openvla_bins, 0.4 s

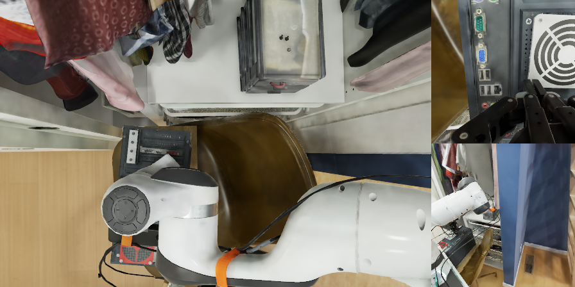R -153 99 790, -8 2 100, -99 -10 -8, 6. Camera 731, 8 -2 -100

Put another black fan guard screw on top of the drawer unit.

129 128 119 128 128 128 0
